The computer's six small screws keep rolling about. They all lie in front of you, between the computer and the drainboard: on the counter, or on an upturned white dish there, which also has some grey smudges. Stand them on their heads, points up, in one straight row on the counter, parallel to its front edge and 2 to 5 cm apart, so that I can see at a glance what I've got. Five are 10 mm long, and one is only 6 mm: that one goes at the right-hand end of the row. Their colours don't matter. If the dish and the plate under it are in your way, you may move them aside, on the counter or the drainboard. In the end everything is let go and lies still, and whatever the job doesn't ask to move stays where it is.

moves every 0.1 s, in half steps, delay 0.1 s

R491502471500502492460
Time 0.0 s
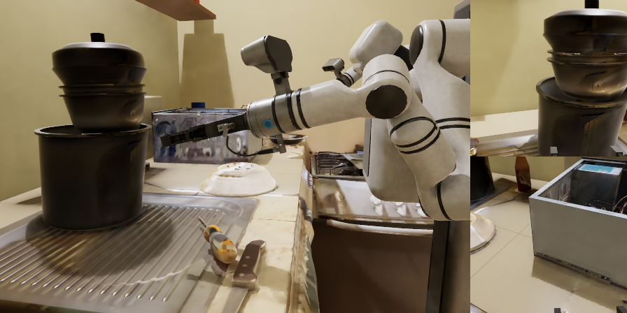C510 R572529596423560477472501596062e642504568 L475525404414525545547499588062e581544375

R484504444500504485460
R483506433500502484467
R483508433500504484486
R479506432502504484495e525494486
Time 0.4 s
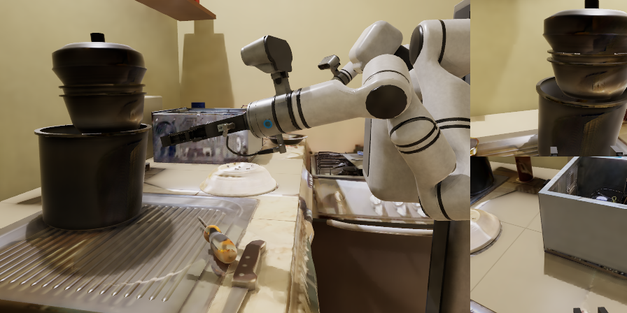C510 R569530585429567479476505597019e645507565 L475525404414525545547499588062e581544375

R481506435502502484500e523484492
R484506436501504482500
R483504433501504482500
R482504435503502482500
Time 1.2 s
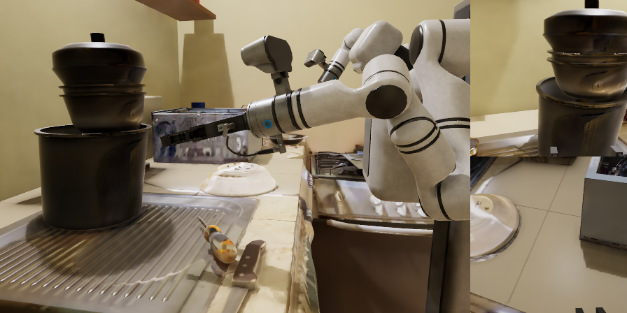C510 R561533558447583484487511599017e645498568 L475525404414525545547499588062e581544375

R479502434505504483500
R481502435506502485500
R481502435504500485500
R481500433505502483500
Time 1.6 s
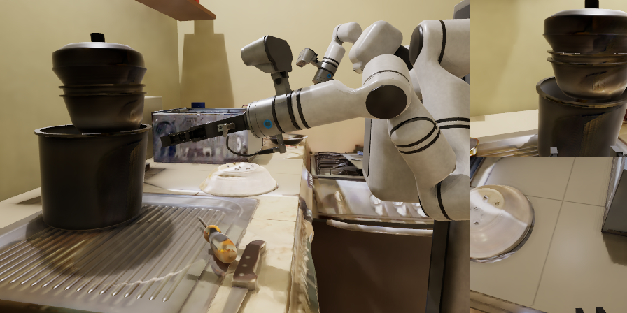C510 R557534544457589487494512599017e636483572 L475525404414525545547499588062e581544375

R480498436507504483500
R478498436506502485500
R476498435506502485500
R473494439508504488500
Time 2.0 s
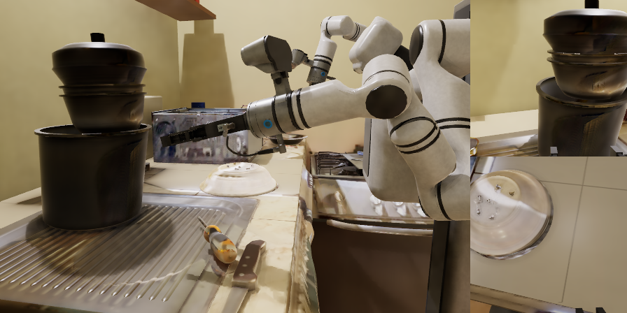C510 R555537530471595488499512599017e622461570 L475525404414525545547499588062e581544375

R462482436508508492500e351504499
R461488415508504488500e308536497
R464496403509500484500e296532471
R467498400509498482500e307520439
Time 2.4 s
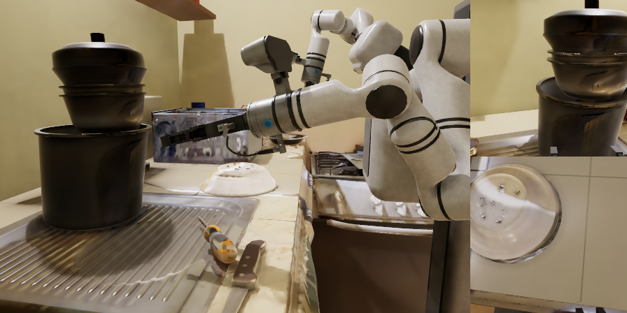C510 R551536520479597493509510599017e602455566 L475525404414525545547499588062e581544375

R472498403507496483500e347510423
R480502422504498485500
R488502453503498490500
R492502462502500492500
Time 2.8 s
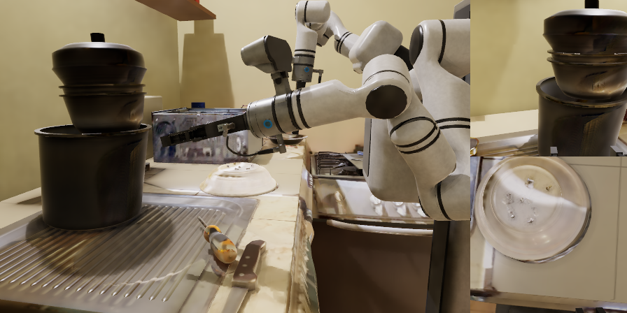C510 R546536505490599497511504599017e575458555 L475525404414525545547499588062e581544375

R492502467502504492500
R491502466502502494500
R493502473502502494500
R496500478
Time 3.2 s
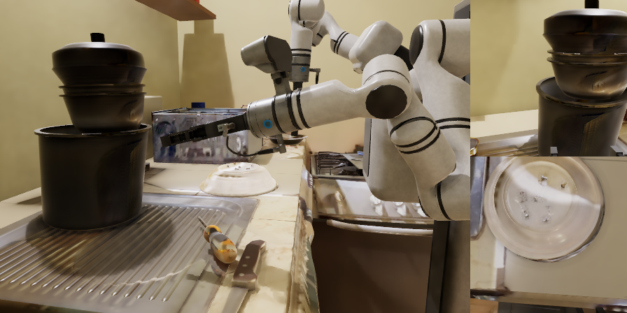C510 R544537498495600498513502599017e568459548 L475525404414525545547499588062e581544375

R496500482501500496500
R495502486501502496500
R497502487
R497500489503500497500
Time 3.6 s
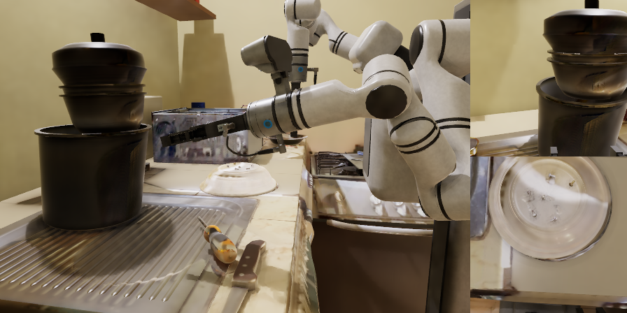C510 R543537495498600499515502599017e565459544 L475525404414525545547499588062e581544375

R497500489
R497500487501500498500
R498500493
hold
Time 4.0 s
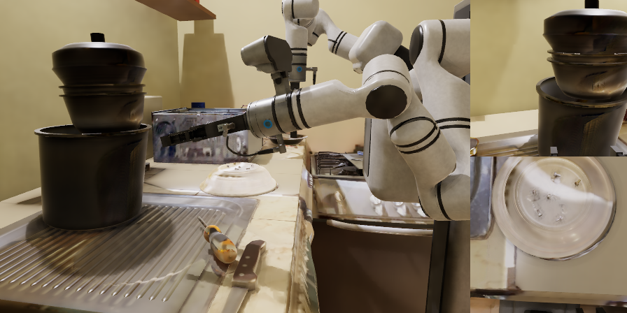C510 R543537493499600500515500599017e563459541 L475525404414525545547499588062e581544375

hold
hold
R500500500500548500500
R500500500500594500500
R501498498500604500500
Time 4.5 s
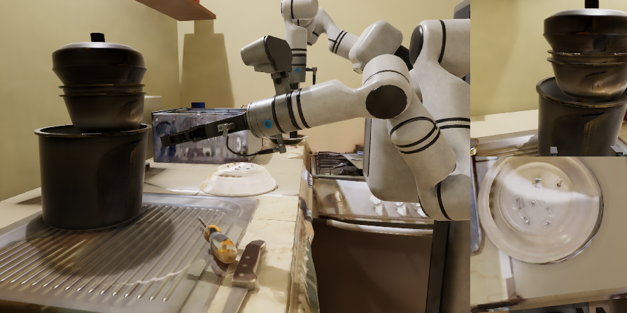C510 R543537493500600500540500592017e563458540 L475525404414525545547499588062e581544375

R499498498500606500500
R499498498498606499500
R499498498498604501500e504494501
R470502496499568504500e490508491
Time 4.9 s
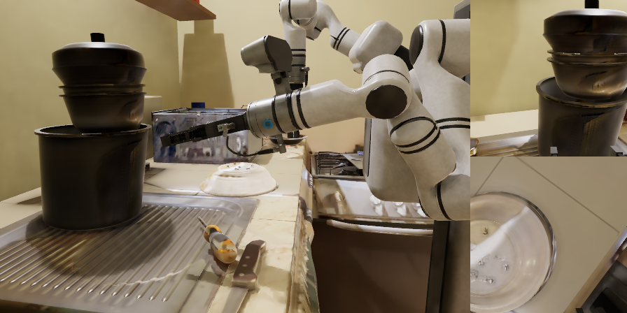C510 R543537493500600500594500533017e564455539 L475525404414525545547499588062e581544375

R441510494499530502500
R441510494499520502500
R442512492499520502500
R436514493499524504500
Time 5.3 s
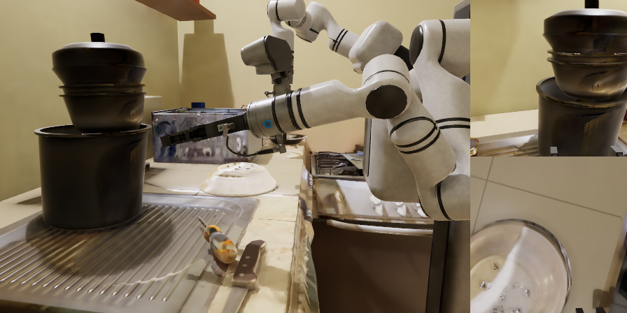C510 R532539492498600500600502506017e562457536 L475525404414525545547499588062e581544375

R444512493499520504500
R442514492497520503500
R434516492497522503500
R442516492499520502500
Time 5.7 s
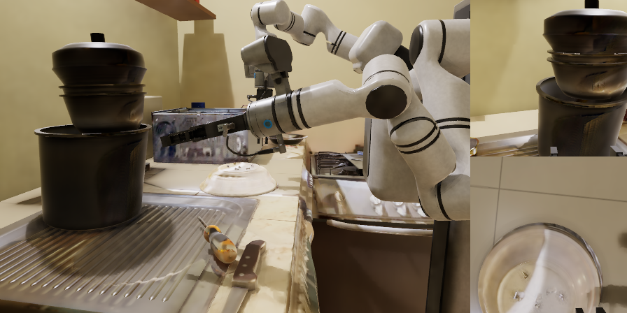C510 R519541491495600499599504489017e558461530 L475525404414525545547499588062e581544375

R445518489499520502500
R442522491499520502500
R448522494498518501500
R471514494498510501500
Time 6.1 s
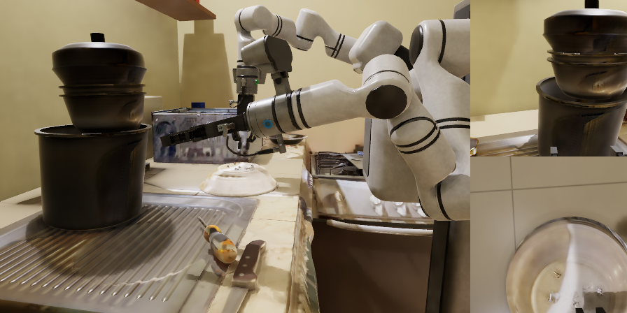C510 R507545490494600499596506474017e554465522 L475525404414525545547499588062e581544375

R478514496499508502500
R474514495499510502500
R474514495499510502500
R481512495499508502500
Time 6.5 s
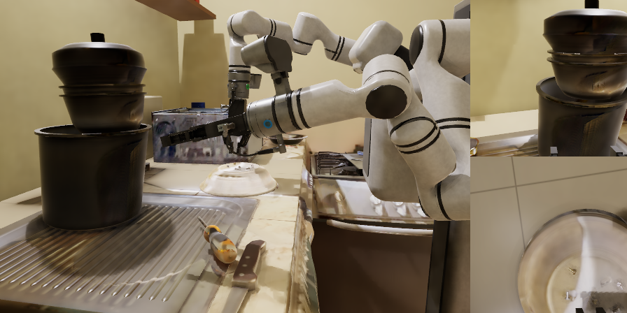C510 R502547490492600499594507467017e552468517 L475525404414525545547499588062e581544375

R484510498
R486510498500504500500
R488508497
R492506498500504500500
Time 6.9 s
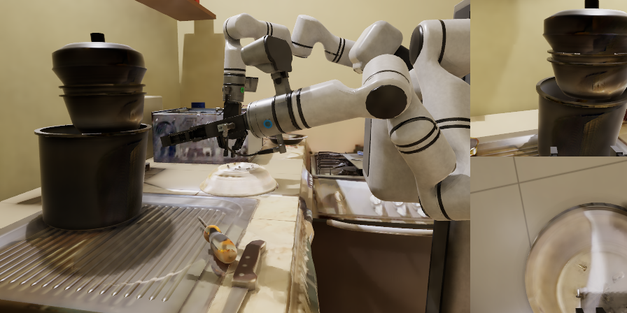C510 R498549489492600499593507463017e552471513 L475525404414525545547499588062e581544375

R492506498
R490506499499504502500
R492506498
R496504501
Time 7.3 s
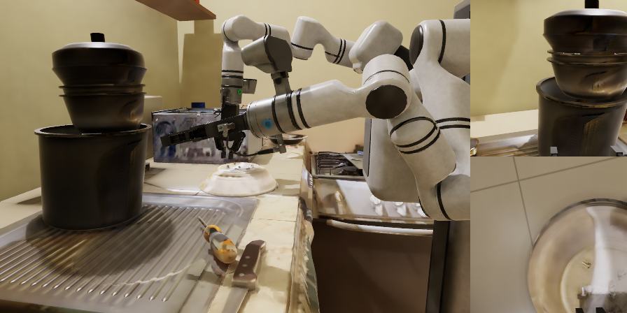C510 R497550489491600499592508461017e551472510 L475525404414525545547499588062e581544375

hold
hold
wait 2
R502508509501500498500
R505516518502500494500
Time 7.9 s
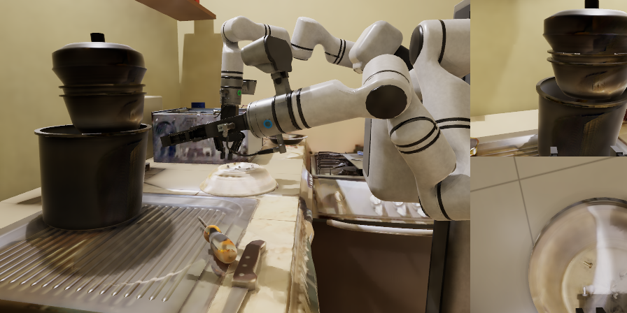C510 R496551489491600499592508461017e551473510 L475525404414525545547499588062e581544375

R505514514
R506514510499500496500
R506514510
R505514512501498496500
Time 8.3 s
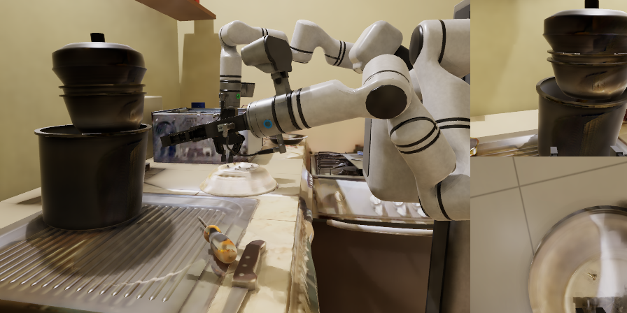C510 R497554492494600499592505461017e551475509 L475525404414525545547499588062e581544375

R504508507e499508496
R504510501
R502512501
R500510500
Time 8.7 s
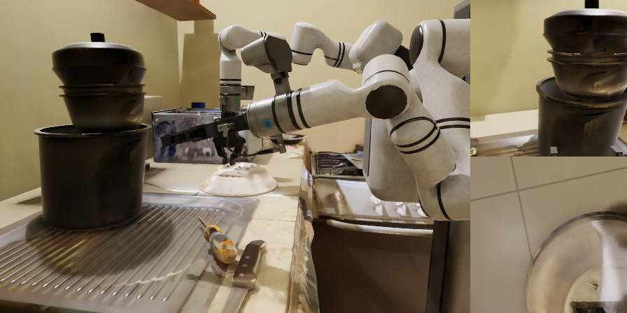C510 R498556494495600500592504462017e550476510 L475525404414525545547499588062e581544375

R501510498
R500510500
R502508501
R502506501
